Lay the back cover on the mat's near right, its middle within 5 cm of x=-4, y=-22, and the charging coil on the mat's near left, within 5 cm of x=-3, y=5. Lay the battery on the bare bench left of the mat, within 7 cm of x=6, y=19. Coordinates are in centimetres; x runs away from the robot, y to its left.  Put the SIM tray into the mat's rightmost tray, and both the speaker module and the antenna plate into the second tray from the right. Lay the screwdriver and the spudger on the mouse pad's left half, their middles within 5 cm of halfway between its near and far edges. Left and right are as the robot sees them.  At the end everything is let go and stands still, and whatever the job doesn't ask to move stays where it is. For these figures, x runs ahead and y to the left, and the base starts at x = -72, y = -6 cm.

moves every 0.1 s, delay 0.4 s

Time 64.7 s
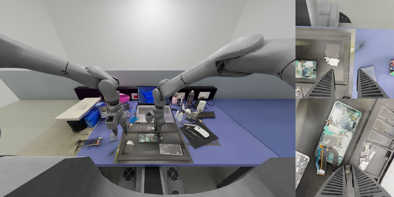C530 R520640360500600503456498590016e584513324 L457620338500600499400500495056e405484300 E500530

R500500500500500500493
hold
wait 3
R500496500
R500492500
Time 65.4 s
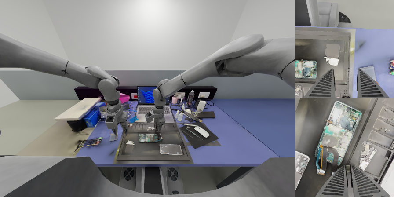C530 R520640360500600502456498590010e584513324 L457620338500600499400500496056e405484300 E500530

R502489501
R503488502
R503489502
R502490502
R503490502
R503491501
R503491501
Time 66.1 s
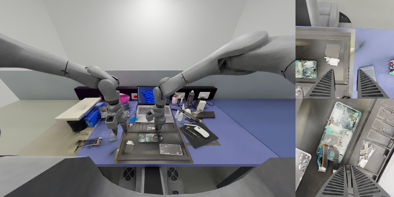C530 R521638360500600503456497590010e585511324 L457620338500600499400500496056e405484300 E500530

R502494501
R501496501 Le503496500
R501498500 Le503496500
R501498500
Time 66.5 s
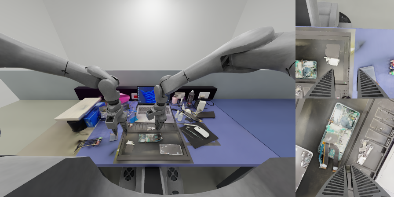C530 R522635361499600503456497590010e586509323 L457620338500600499400500496056e405483300 E500530

R501498500
hold
hold
hold
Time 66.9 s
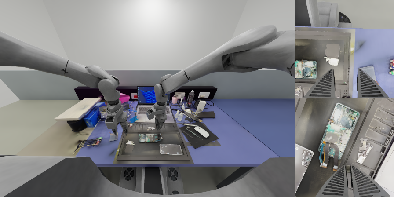C530 R522634361499600503456497590010e586509323 L457620338500600499400500496056e406483300 E500530

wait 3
R512499505
R524499510499500501500
R531498516
R533497518499500501500
R534497518
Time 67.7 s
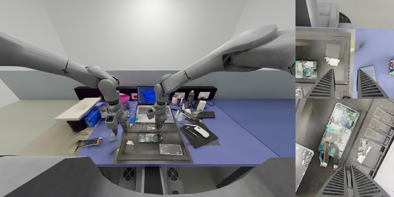C530 R523634361500600502456498590010e587508323 L457620338500600499400500496056e406483300 E500530

R531501517499500500500
R525504514
R520506511
R517507507499500500500e509512497
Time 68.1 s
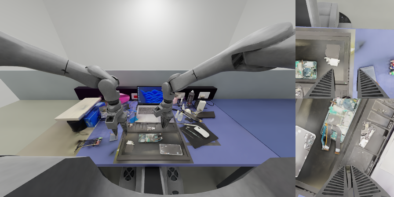C530 R535634365499600500456500590010e594508320 L457620338500600499400500496056e406483300 E500530

R514506506e508512497
R507505503
R503507502
R501508502
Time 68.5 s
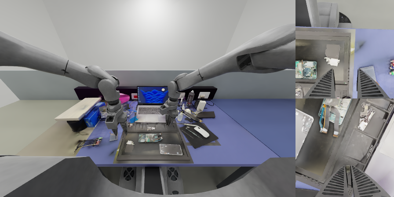C530 R545635371499600499456500590010e599509318 L457620338500600499400500496056e406483300 E500530

R501509501
R501509502
R501509502
R501509502
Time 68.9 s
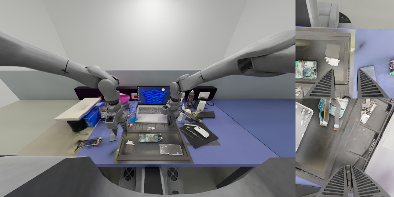C530 R548636371499600498456501590010e600512317 L457620338500600499400500496056e406483300 E500530

R501507501
R500504501500500500509
R500503501500500500509
R500502501500500500507
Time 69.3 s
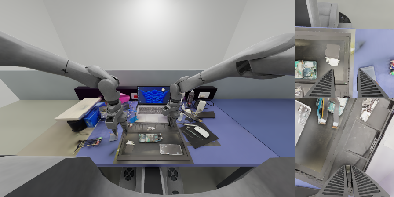C530 R549639372499600498456501590010e600513318 L457620338500600499400500496056e406483300 E500530

hold
hold
hold
hold
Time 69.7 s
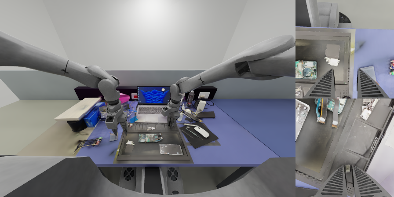C530 R549640372499600498456501590017e600514318 L457620338500600499400500496056e406483300 E500530

hold
hold
hold
hold
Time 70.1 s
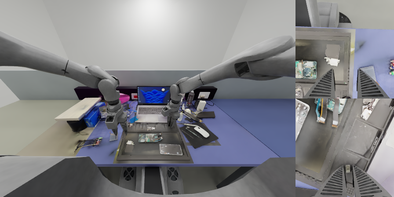C530 R549640372499600498456501590018e600514318 L457620338500600499400500496056e406483300 E500530

R498488500500500500511
R496476499500501500511
R482474498500503499507
R472478498500505499500
R470484496500505498500
R469490495500505498500
R466495494500506498500
R466498493500506498500
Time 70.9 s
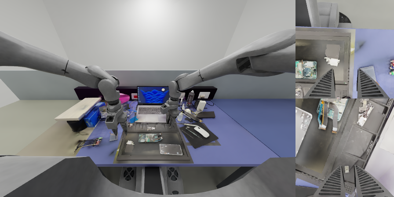C530 R545634371499600498459502591028e598511318 L457620338500600499400500496056e406483300 E500530

R466501493500505498500
R464501493500505498500e470514509
R465501493500506498500e469516508
R471505492499505498500
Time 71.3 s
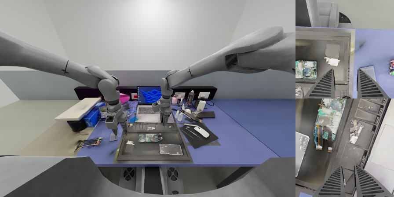C530 R532630370501600498466502594028e589510322 L457620338500600499400500496056e406483300 E500530

R474505492499504498500
R476504493499504498500
R481503494499503499500
R485502494499503499500
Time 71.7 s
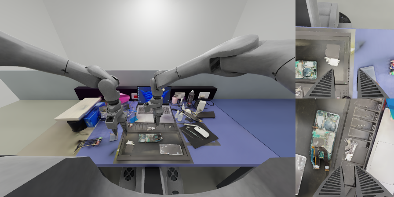C530 R518630368503600499472502596028e577514326 L457620338500600499400500496056e406483300 E500530

R492501495
R494504496
R495506497
R494506496
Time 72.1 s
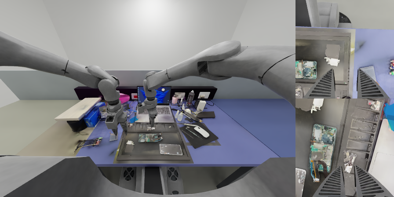C530 R509631367505600498477503597028e568517327 L457620338500600499400500496056e406483300 E500530

R495505497
R495505498
R495505498
R496504499
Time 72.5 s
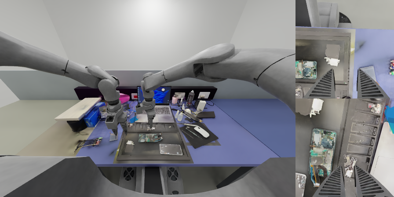C530 R507633366506600498478504597028e565519327 L457620338500600499400500496056e406483300 E500530

R498502499
hold
hold
hold
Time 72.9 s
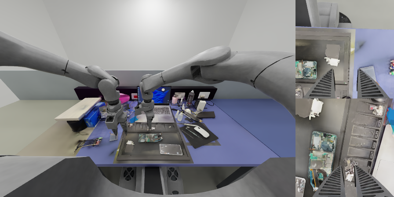C530 R505635365506600497478504597028e563521327 L457620338500600499400500496056e406483300 E500530

R499505499500499500500
R499510499
R500512500
R501511500500499500500
R501509500
R501506500
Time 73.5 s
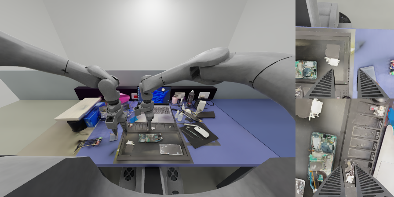C530 R504636365506600497478504597028e563522327 L457620338500600499400500496056e406483300 E500530

R501504501
R501503501
R502502501
R502502501
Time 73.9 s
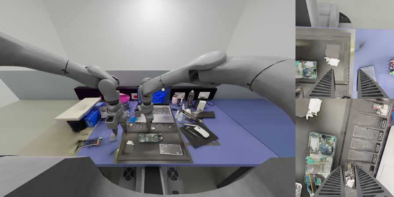C530 R504639365505600497477504597028e562524327 L457620338500600499400500496056e406483300 E500530

R501501501
hold
R502501501
hold
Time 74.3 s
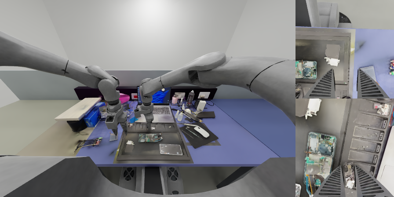C530 R504640365505600497477504597028e562525327 L457620338500600499400500496056e406483300 E500530

hold
hold
R501501500500500500490
R501501500500500500490
R501500499500500500495
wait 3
R500496498
R500492498
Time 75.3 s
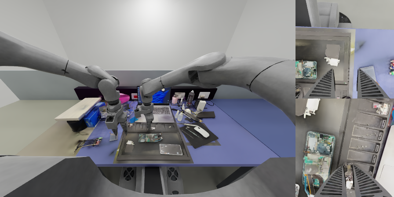C530 R504640366505600498476503597020e562525327 L457620338500600499400500496056e406483300 E500530

R505483499
R510475501
R507481502
R502491502
R498496500
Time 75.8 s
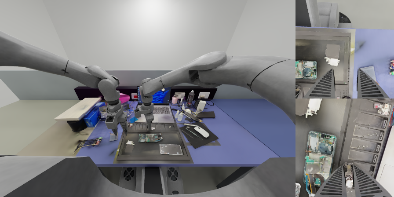C530 R504639365505600498476504597020e563524327 L457620338500600499400500496056e406483300 E500530

R498497499
R498497500
R498497500
R499497500
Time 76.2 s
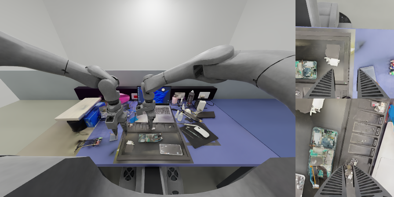C530 R507634365506600498476503597020e566520327 L457620338500600499400500496056e406483300 E500530

hold
hold
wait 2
R510500501
R520500502499500500500
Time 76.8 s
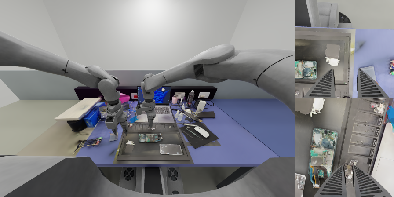C530 R507634365505600498476503597020e566519327 L457620338500600499400500496056e406483300 E500530

R530501505
R534501506499499500500
R530501506
R524504505499500501500
R520507504
R517508503
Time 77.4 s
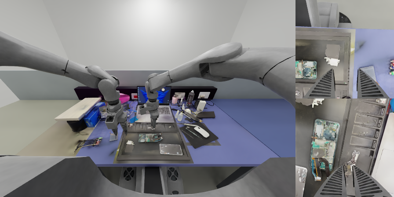C530 R515634366505600496476505597020e572518327 L457620338500600499400500496056e406483300 E500530

R514507502499499500500
R511506502
R508505502
R505506501
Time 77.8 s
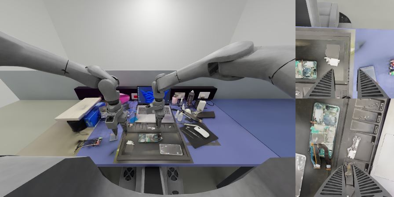C530 R524635367504600495477506597020e579517326 L457620338500600499400500496056e406483300 E500530

R503509501
R503511501
R503511501
R502510501
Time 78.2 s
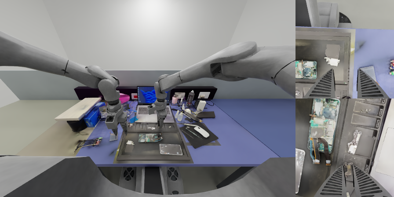C530 R527636368504600494476507597020e582518325 L457620338500600499400500496056e406483300 E500530

R502507501500500499512
R501505501500500499512
R501503500500500500508e502506500
R502503499e503506499
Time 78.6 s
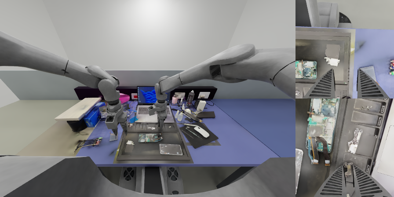C530 R527639368504600494476507597020e582519325 L457620338500600499400500496056e406483300 E500530

R502503499
R502503499
R501502499
hold
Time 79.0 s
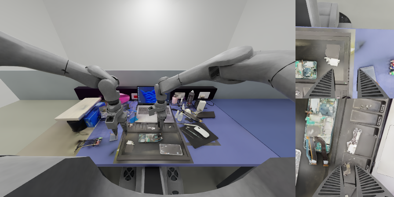C530 R527639368504600494476507597030e581520325 L457620338500600499400500496056e406483300 E500530

hold
hold
hold
hold
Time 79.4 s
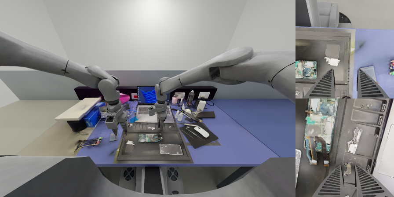C530 R528640368504600494476507597030e582521325 L457620338500600499400500496056e406483300 E500530

R497488501500503500500
R494476501500506500500
R480476502500511501500
R469482504500515501500
R473490504500512500500
R475498501500511500500
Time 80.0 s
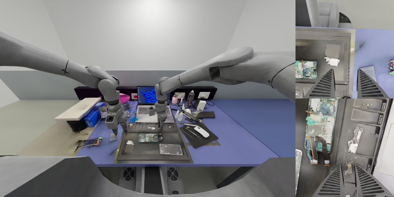C530 R528638368504600493479507597031e581521325 L457620338500600499400500496056e406483300 E500530

R475501501500510501500
R477502500500509501500
R481502499499508500500
R486502499499505500500
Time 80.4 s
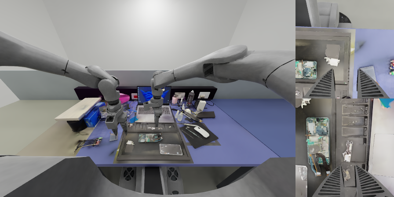C530 R518632369502600493496507600031e574521326 L457620338500600499400500496056e406483300 E500530

R489504499500503500500
R491505498
R492505499499502501500
R492505499
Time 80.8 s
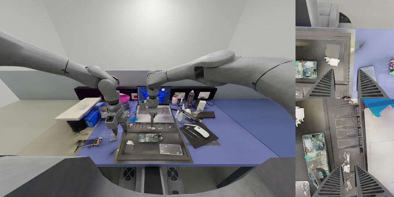C530 R510632370501600493507507600031e567524327 L457620338500600499400500496056e406483300 E500530

R492505499500502501500
R491504498
R493504499500502500500
R495502500
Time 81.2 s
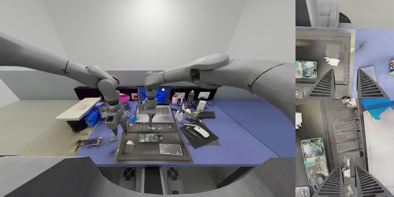C530 R508634370501600493510507599031e563526327 L457620338500600499400500496056e406483300 E500530

R497501499e496496500
R498500499e498495500
R498497503
R498497503
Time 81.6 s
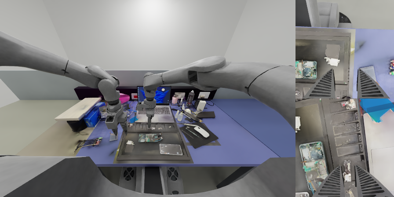C530 R505636370500600493512507599031e561528326 L457620338500600499400500496056e406483300 E500530

R498498502
R499498502
hold
hold
